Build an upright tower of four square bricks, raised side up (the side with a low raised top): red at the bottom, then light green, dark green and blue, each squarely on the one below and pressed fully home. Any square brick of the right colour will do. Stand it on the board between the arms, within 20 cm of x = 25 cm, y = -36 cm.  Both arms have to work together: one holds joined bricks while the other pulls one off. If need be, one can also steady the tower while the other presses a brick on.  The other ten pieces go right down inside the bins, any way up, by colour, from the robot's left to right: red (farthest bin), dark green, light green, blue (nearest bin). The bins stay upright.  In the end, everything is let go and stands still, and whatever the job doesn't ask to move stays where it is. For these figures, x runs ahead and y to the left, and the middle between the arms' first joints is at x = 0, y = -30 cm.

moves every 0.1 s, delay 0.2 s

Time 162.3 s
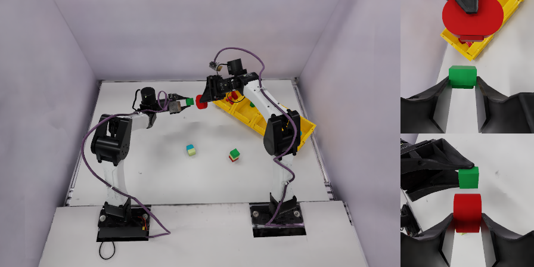C559 R504691413419554523556559557031 L491700416596509526515560421031

R500496502 L499502499
R500497501
R500498501
R500498501
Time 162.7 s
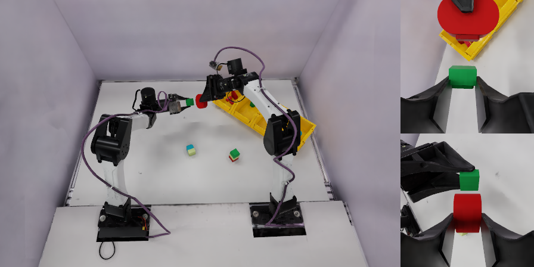C559 R504690413419554524556559558031 L491700415596509525515559421031

hold
hold
hold
hold
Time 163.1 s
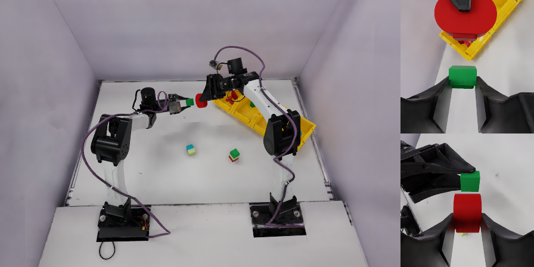C559 R504690414419553524556559558031 L491700415596509525515559421031

R517502504504502494490
R534503508507504488490
R551511524513508478490
R564517537518512469490
R569521548521513462490
R570529553521512457490
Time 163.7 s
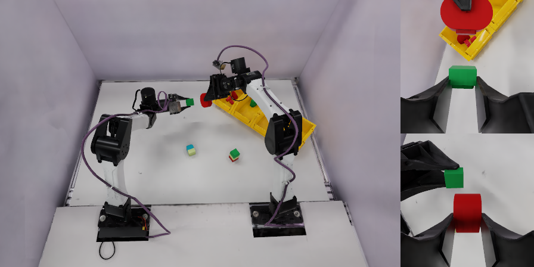C559 R514692419428560534566546559031 L491700415596509525515559421031

R566537557518512457490
R563545559515512458490
R552552549510510465490
R541552540507507472490
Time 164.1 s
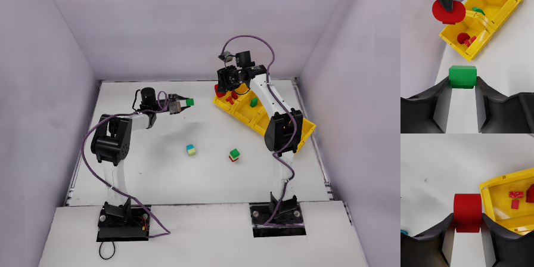C559 R531699439459571557583503556031 L491700415596509525515559421031

R529552525503505480490
R520549518502503487490
R514541511501502491490
R511539504500501493490
